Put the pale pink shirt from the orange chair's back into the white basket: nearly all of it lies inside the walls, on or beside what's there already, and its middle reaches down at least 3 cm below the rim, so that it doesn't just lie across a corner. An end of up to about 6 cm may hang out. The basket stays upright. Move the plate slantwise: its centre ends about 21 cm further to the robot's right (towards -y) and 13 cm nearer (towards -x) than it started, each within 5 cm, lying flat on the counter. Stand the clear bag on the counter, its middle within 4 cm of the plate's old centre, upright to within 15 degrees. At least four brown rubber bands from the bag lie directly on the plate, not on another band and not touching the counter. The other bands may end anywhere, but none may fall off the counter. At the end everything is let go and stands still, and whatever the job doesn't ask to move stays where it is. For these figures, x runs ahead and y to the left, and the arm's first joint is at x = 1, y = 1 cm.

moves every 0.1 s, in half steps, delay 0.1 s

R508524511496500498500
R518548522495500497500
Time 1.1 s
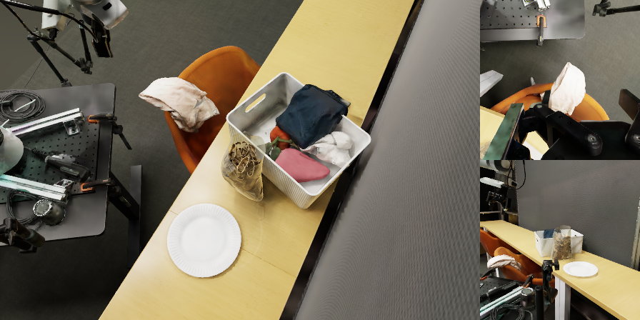C563 R413671427485596524492475596089e311579379

R527570531492500494500
R534584535490502493500
R536588536487502494500
R536586536487502494500
R537584534488502492500
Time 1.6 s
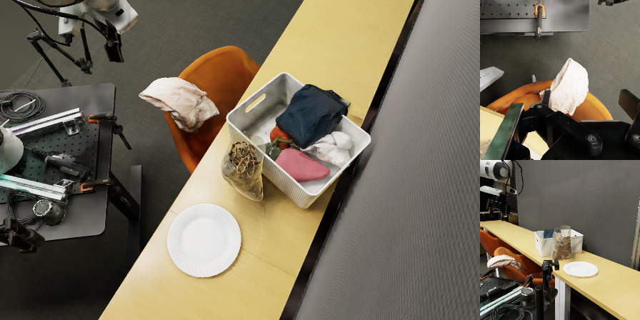C563 R417684433487597519491479597089e319580382

R539582535488502492500
R539580535488504492500
R539580535488504492500
R541578538488502492500
R543578539490502493500
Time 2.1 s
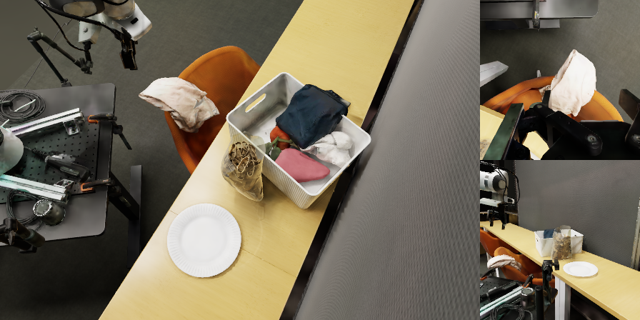C563 R422700439491599513491487599089e330582386

R545578540490502493500
R547578541491502491500
R547578541491502491500
R546580543491504491500
R542574541490504493500
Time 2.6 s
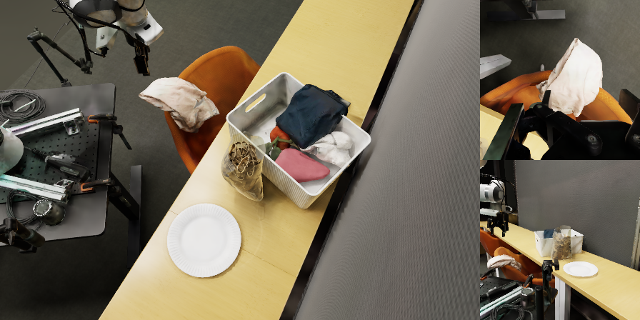C563 R428714445495600507490493599089e341587391

R540566536492502494500
R539556530492502494500
R533536519496502496500
R530528515496504494500
R528522511496502494500
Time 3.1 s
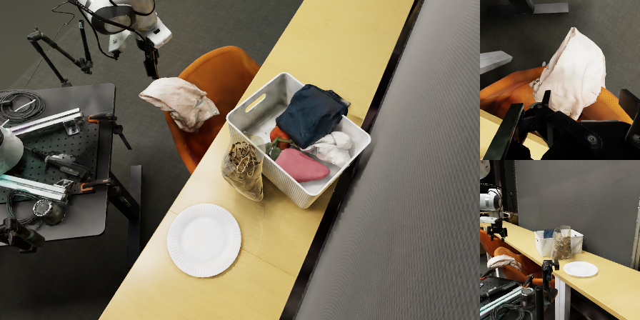C563 R431724450496600503490496599089e350593395

R526522511496502494500
R524520510496502494500
R522520509496502494500
R522520509496502496500
R521518508496502496500
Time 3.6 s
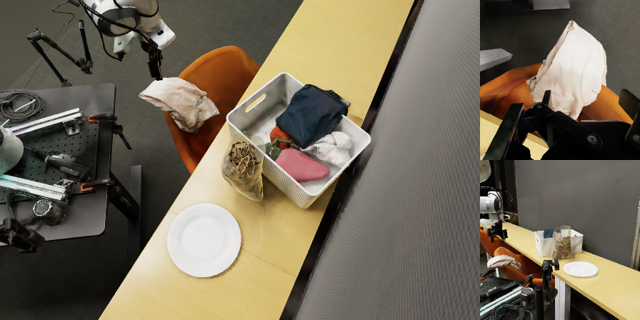C563 R433728452498600502490498600089e353595397

R521516508496502496500
R518512504498502495500
R517506502
R515502501
R514500498
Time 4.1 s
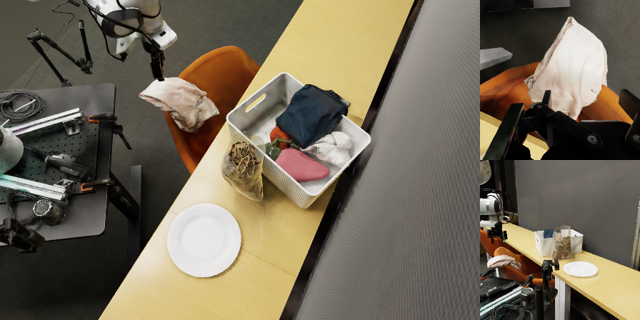C563 R434730453498600501491499600089e354597399

R513500500
R512500499
R509500500
R506502501
R504502500
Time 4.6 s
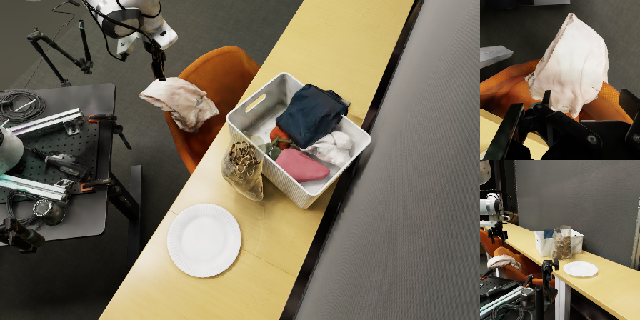C563 R435730453500600501491499600089e354597399

hold
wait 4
R500526500
R500552500
R502576501
R503592499
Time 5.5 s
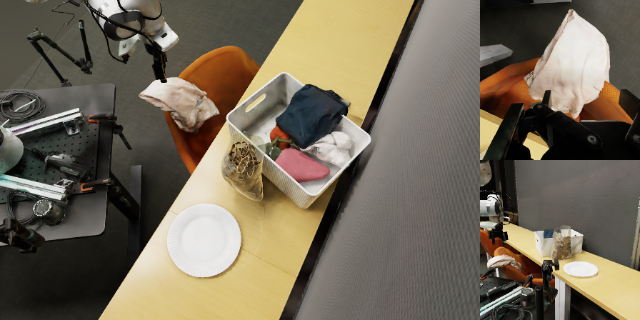C563 R436735453500600501491499600089e357599400

R502590501
R505580503
R507564504
R507540504
R505530503
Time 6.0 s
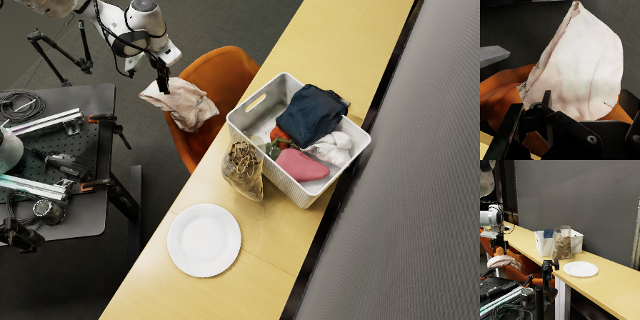C563 R436750453500600501491499600089e363606403

R504524502
R504524502
R502524501
R502522501
R502522501
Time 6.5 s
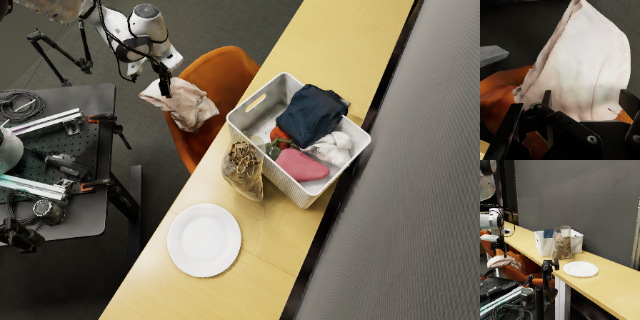C563 R436754453500600501491499600089e365609405

R502520501
R502518501
R502512501498502499460
R502506501498502499460
R502502501500500500460
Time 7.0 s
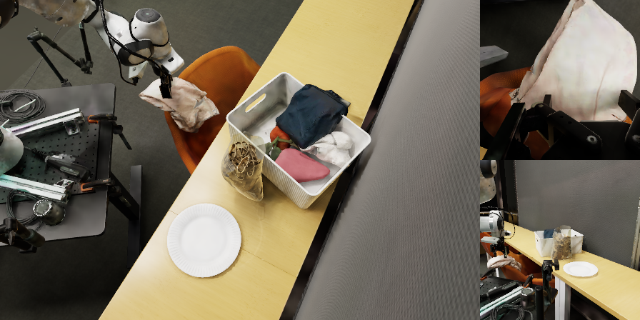C563 R436757453500600500491500600076e366611405

R502500501500500500460
R501500498500500500460
R501500498500500500460
R498500499500500500460
R498500499500500500464
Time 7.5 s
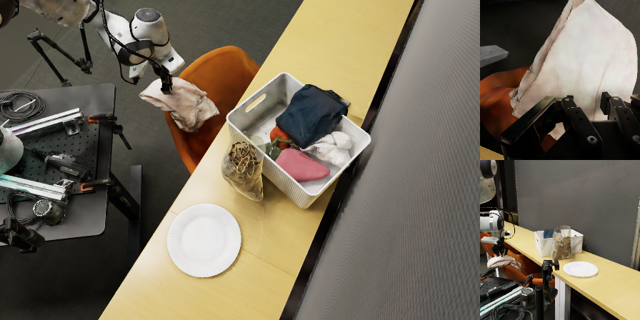C563 R436757453500600500492500600030e366611406

R498500499500500500470
R498500499500500500470
R498500499500500500470
hold
hold
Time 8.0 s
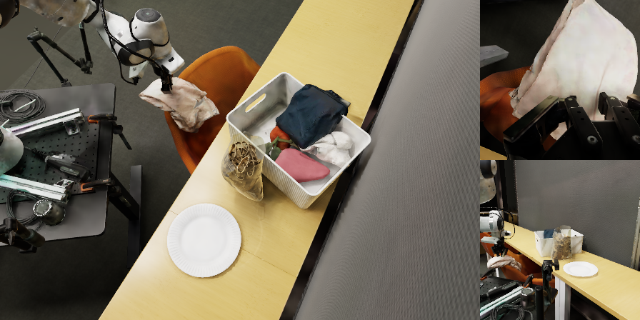C563 R436757453500600500492500600030e365610405

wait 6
R498452499
R498404499
R501356498
R495324493
R485356490
R486360484496492507490
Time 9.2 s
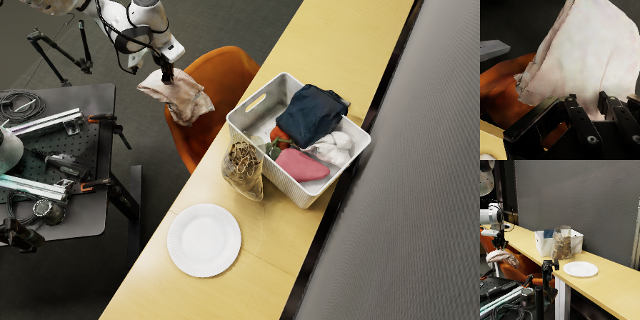C563 R440739454503600500492501600030e360604403

R491364478494484508490
R511358470489470508490
R529348463485458508490
R545342458483450507490
R553344457481446506490
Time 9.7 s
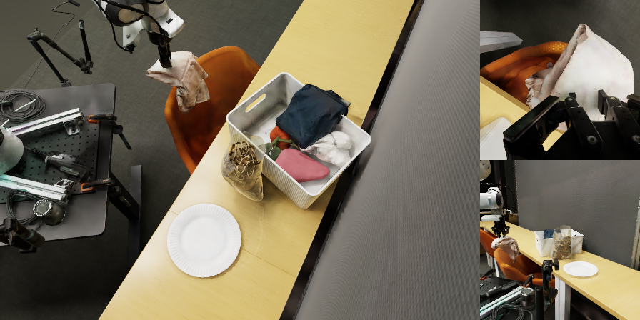C563 R444715449503600493476508597030e352595398

R557348457481446506490
R557352457479446507490
R560356456479446507490
R563360458479444507490
R570370454479444507490
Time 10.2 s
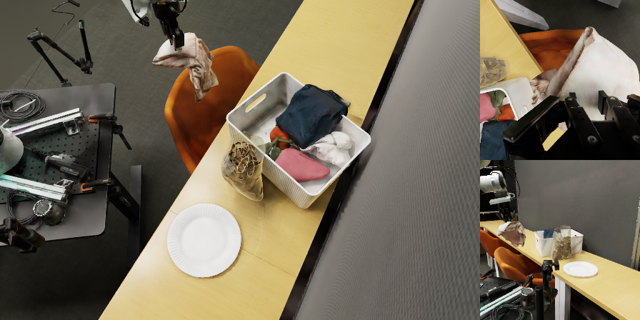C563 R457689440507598481446520582030e350594396

R576380450479444507490
R580400450480446508490
R584418452480446508490
R579440457480446508490
R574454463478446509490
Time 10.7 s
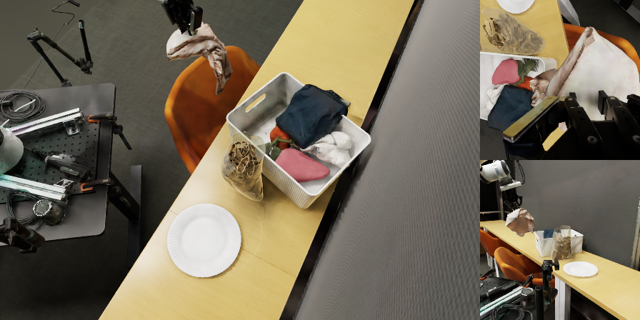C563 R471671431516595472423530556030e353595396

R569464465478446509490
R567468464478446509490
R568470462480446508490
R571472459480446508490
R577476458481446506490
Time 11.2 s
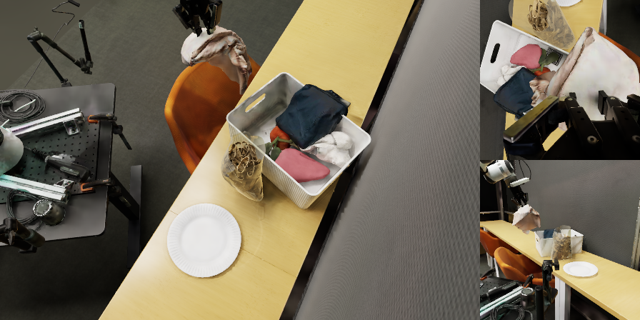C563 R483666423524590464409533524030e358599396

R583480458482446505490
R585486459483444503490
R587488458483444503490
R587488458481444502490
R588488457481444502490
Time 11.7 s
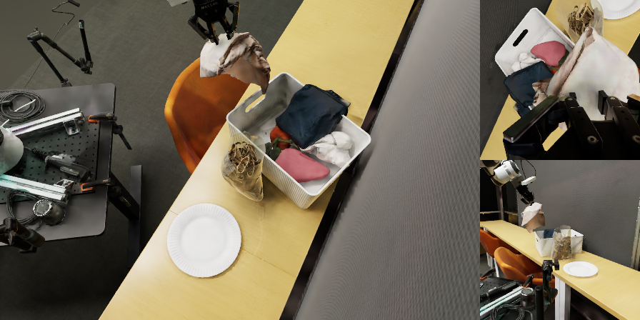C563 R497664414535586463406533489030e362602394

R587488458481444502490
R587488458480446504490
R587488458480446504490
R587488458483446503490
R590488458483444503490
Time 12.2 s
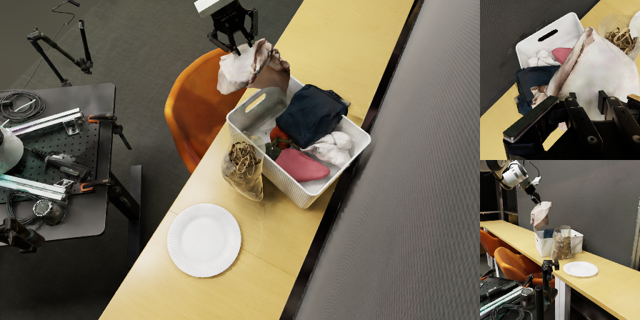C563 R511663406546581465415528455030e367606390

R591488456483444503490
R591486456481444502490
R591486456482446500490
R587488460484448501490
R580488464487454500490
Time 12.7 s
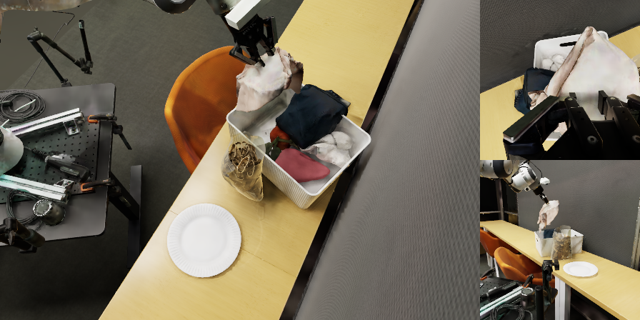C563 R525662397556578471435519427030e373613386

R571488470489460499490
R552490481496472500490
R543490485498478499490
R538488490500480500490
R536488491500480500490
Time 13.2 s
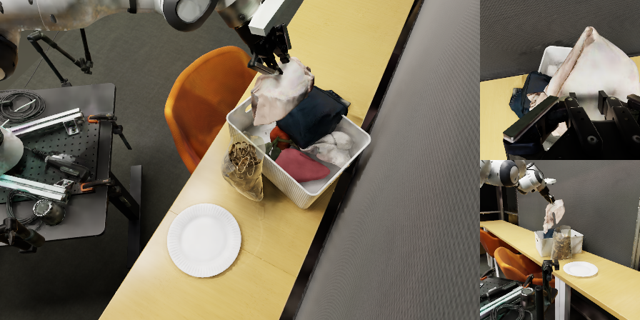C563 R534662393560576475449513415030e378620383

R532490489500482500490
R531492486502484501490
R529492487502484501490
R529492487502484501490
R524492487504486502490
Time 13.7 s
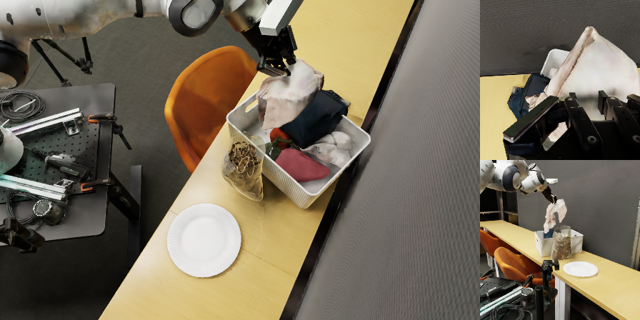C563 R538662392562575478456509410030e381624382

R519492489504490500490
R513492491506494501490
R508492493506496501490
R504492496508496502490
R503494495508496502490
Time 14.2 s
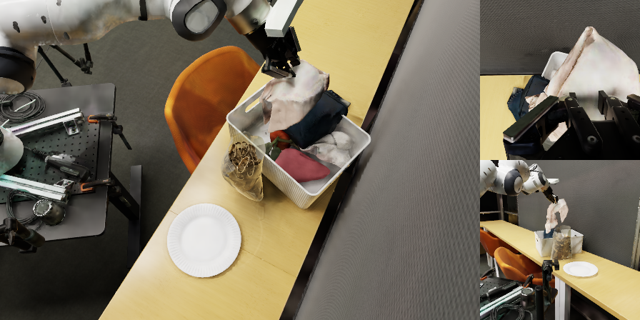C563 R540661391563575479459509409030e382628382

R503494495507496504490
R504494493505498503490
R501498494
R498502499
R496504503
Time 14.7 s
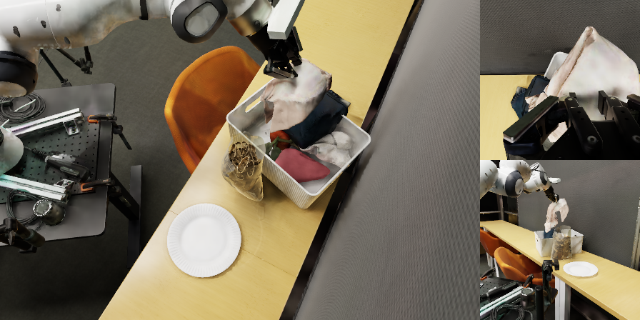C563 R541660390563575482461512409030e383629381

R496502504
R496500503
hold
hold
hold
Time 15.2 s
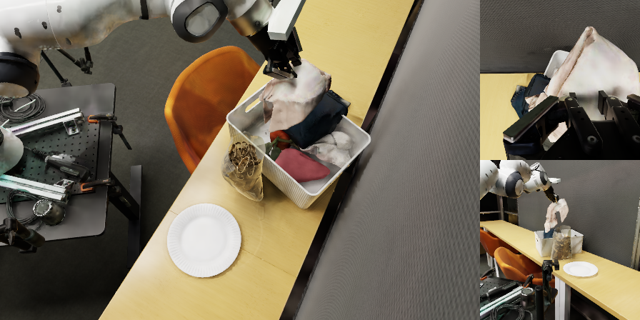C563 R540661390563576482460512409030e383629381

hold
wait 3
R500528496
R500556496
R503584495
R506600496
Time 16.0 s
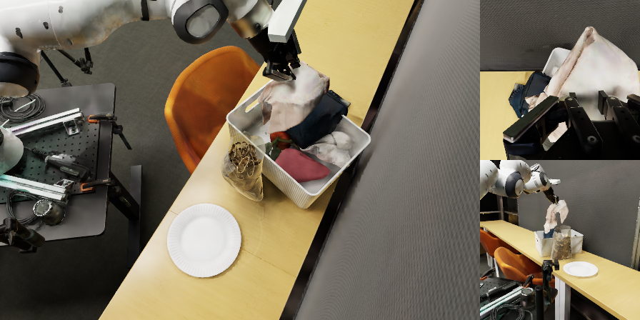C563 R540666390561577482460510409030e383630381

R506574496
R506572496501500494490
R504570497499500493490
R504578497499500493490
R502590496501500494490
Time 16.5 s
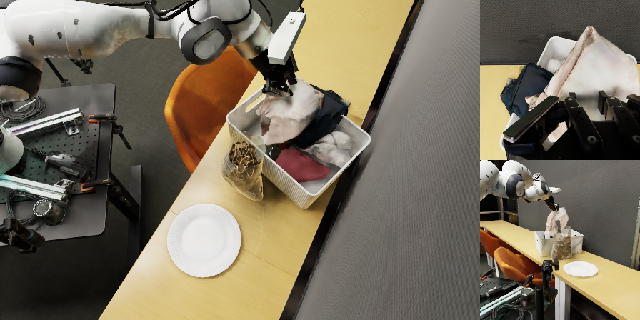C563 R540681390561577482460510409030e384632380

R503596499501500494490
R503598499501500494490
R504596502501500494490
R503596504502500492490
R504596506502500492490
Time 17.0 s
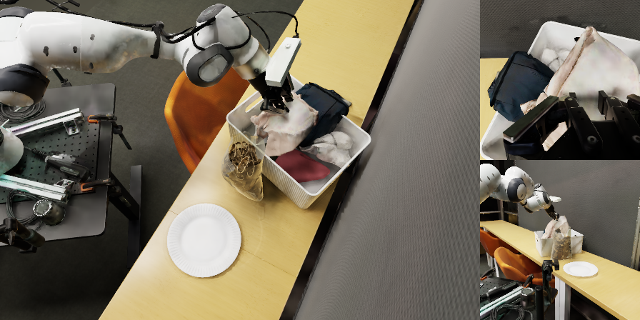C563 R540699389560578482460509409030e386637380

R504596506502500492490
R504590506501500494490
R504580506501500494490
R505566507501500494490
R508542506502500492490
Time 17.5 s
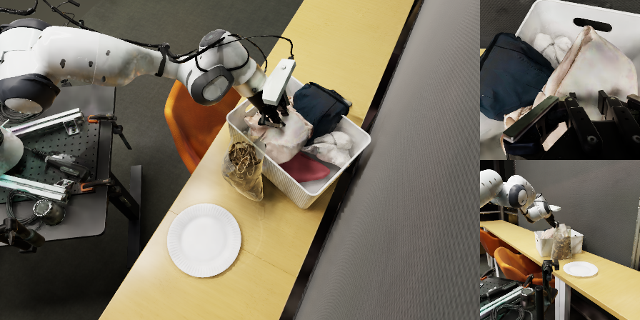C563 R539716389560578481460509409030e387643380

R511532505502500492490
R511526505502500492490
R511526505500498491490
R511526505500498491490
R511526505502500492490
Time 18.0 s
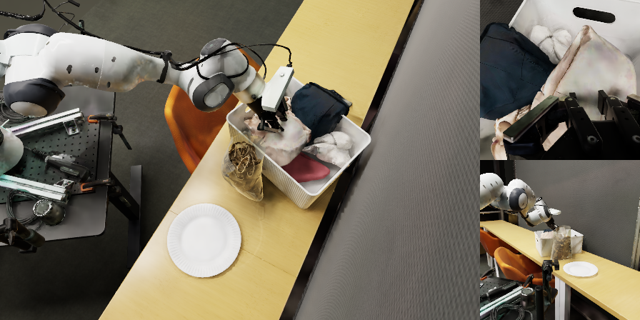C563 R539721389560578481460509409030e388647380

R511524505502500492490
R511522505502500492490
R510522507502500492490
R510516507502500492540
R508510506502498492540
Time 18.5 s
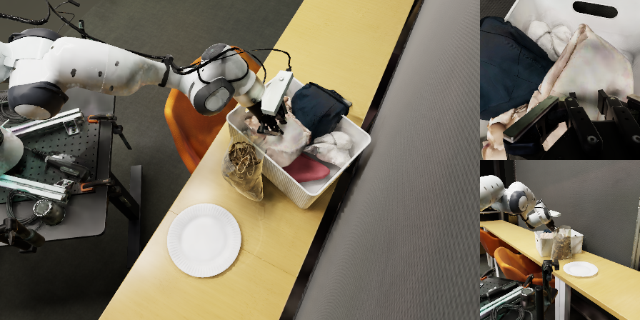C563 R539725389560578481460509409030e388650381

R508506506502498492540
R509504504502498492532
R507504504501500494522
R507504504501500494513
R505506503
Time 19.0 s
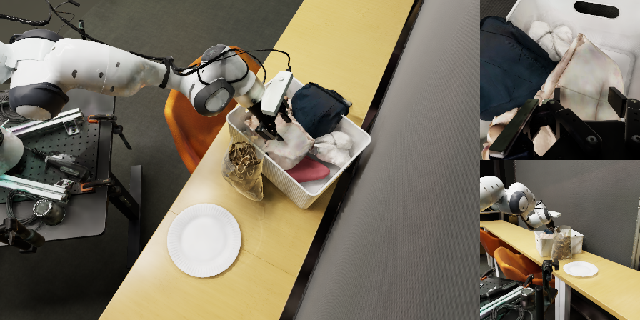C563 R540725389561577482460510409070e389650381

R504506502
R502504501
hold
hold
hold
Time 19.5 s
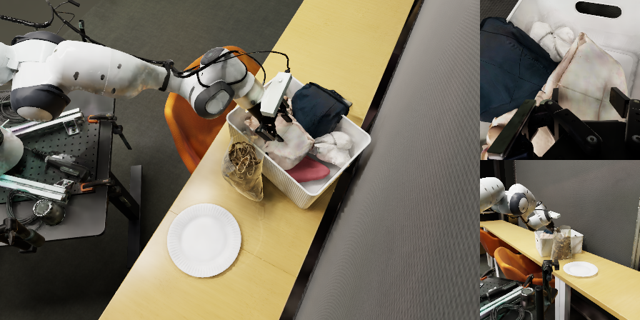C563 R541726390563576482460511409070e389651381

hold
hold
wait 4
R485454504500500500508
R471408508500500500508
R454372504499500502515
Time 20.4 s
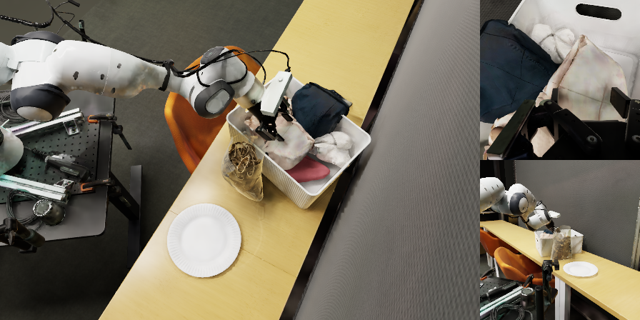C563 R541723390564575482461512409078e388647381

R435352497498500504508
R416372481505510509509
R403400466509520513500
R396438449515532519500
R392462442521540521500
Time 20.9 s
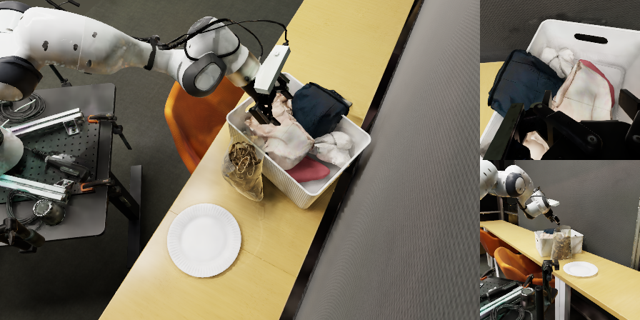C563 R535699388564575480455515412088e382628379

R392476438524544523500
R393480436527546522500
R396482435527546522500
R396484435528546520500
R399486439528546520500
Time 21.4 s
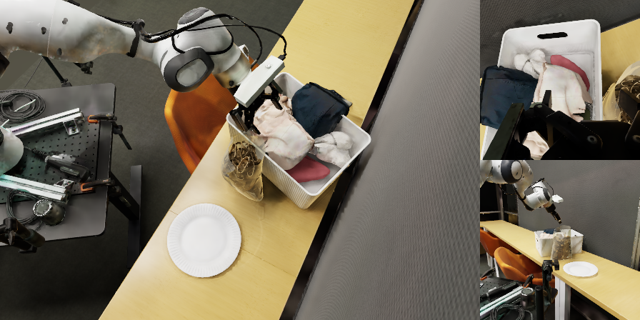C563 R523694374550583476430522432088e376616376

R400490441528546520500
R402494445528546520500
R406496447529546519500
R408500448529546519500
R410504447529544519500
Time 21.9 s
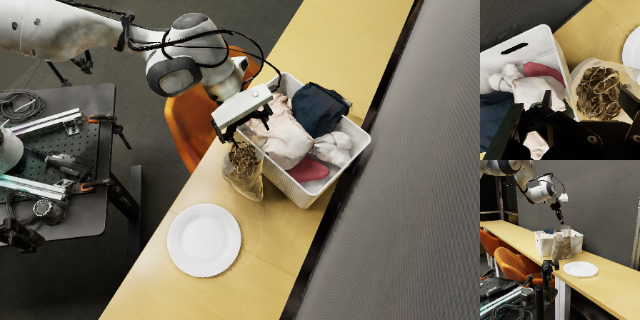C563 R510693360536590476411525461088e371609372

R413508446529544519500
R417512448529544519500
R422516450530544517500
R427520453530544517500
R433526460530544517500
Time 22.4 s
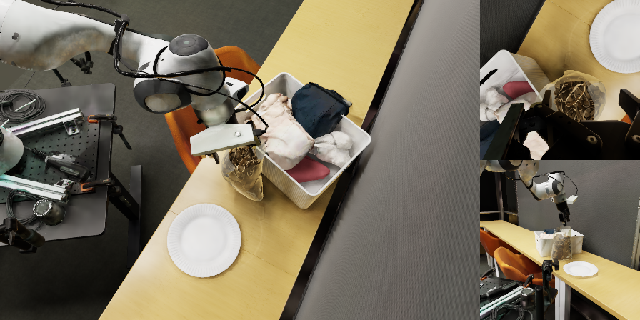C563 R499696346522596483402521493088e369607367

R437532465530544517500
R443542470528540516500
R452552472526536515500
R460566478522532513500
R466578483523530512500
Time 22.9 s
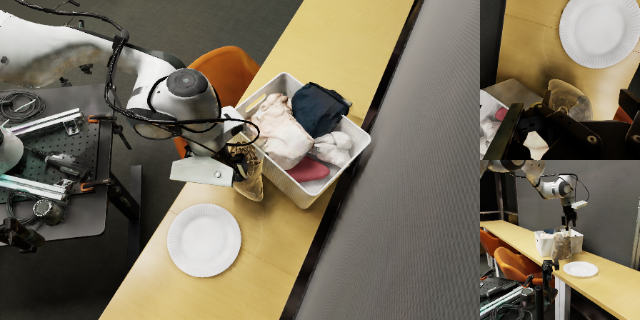C563 R491704336511599492403513522088e369608362

R475580492522528511500
R480574499520524510500
R487562503516520508500
R496538509513512504500
R500528509512510504500
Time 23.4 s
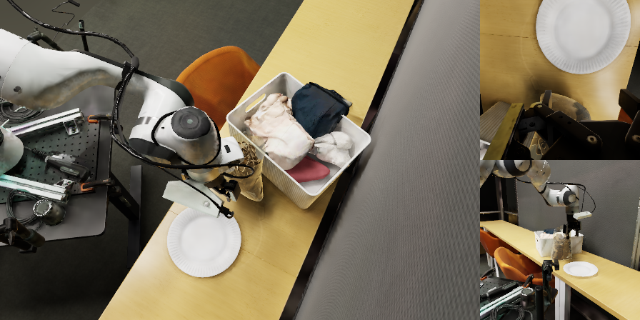C563 R486717333505600499408505538088e372613358

R502522510513508502500
R501522507513506502500
R501522507510506503500
R501522507510506503500
R502520510510504503500
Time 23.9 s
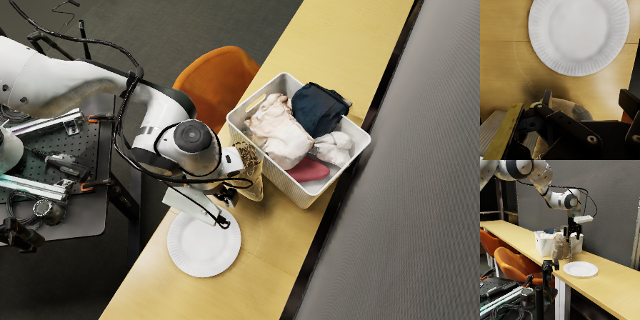C563 R486722332504600502410503544088e373615357

R502518510510504503500
R502518510511504501500
R502512510509502500500
R503506513508500502500
R505500513506500501500
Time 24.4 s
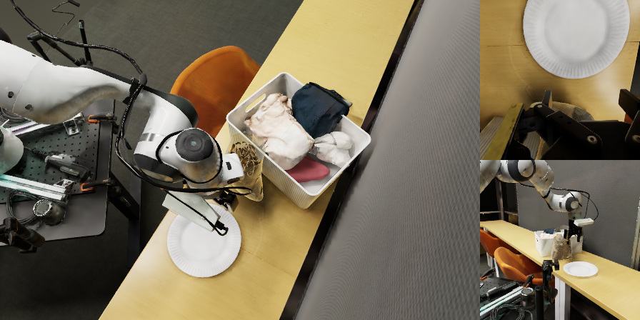C563 R485725331503600504411501547088e374617356

R505498513507498499500
R504498515506498501500
R502498514506498501500
R502500514506498501500
R500500513504496500500
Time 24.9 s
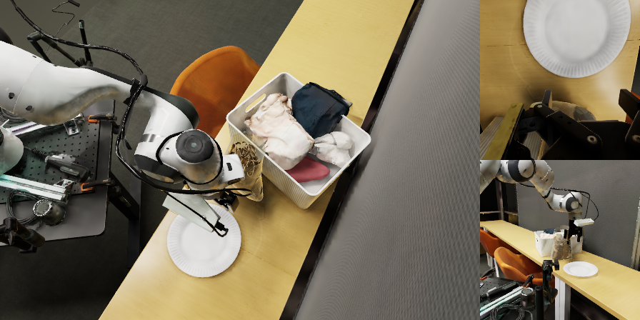C563 R486725331503600505412501548088e374618356

R500500509
R497500505
hold
hold
hold
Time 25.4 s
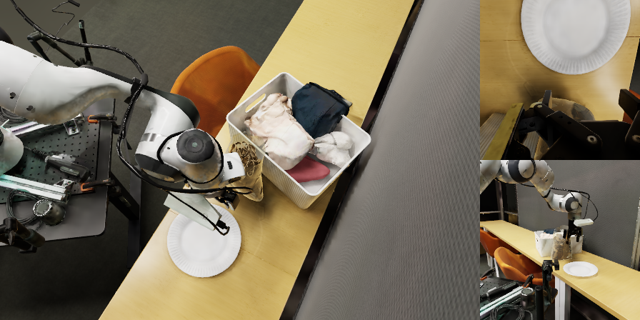C563 R486725333503600506411500546088e374618356

hold
hold
hold
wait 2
R504526511508500497500
R508554520514500494500
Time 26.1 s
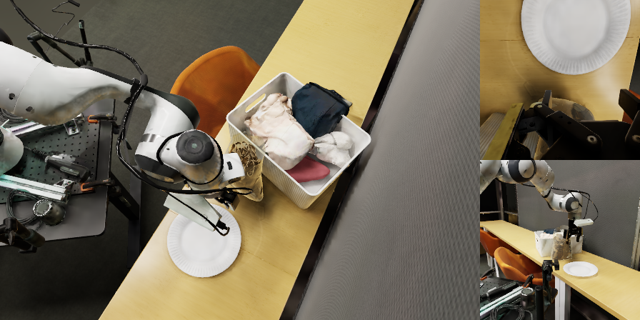C563 R486725333503600507411500546088e375619355

R514580525518500491500
R521596526520502487500
R525602526521502484500
R527600527521502484500
R528594525520502483500
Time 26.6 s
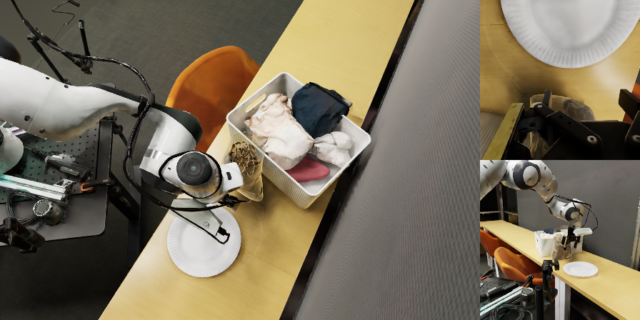C563 R487740339508597522411497546088e377625351

R530590521520502483500
R530592517514502485500
R528594511508502488500
R527572504503502490500
R525564503499502493500
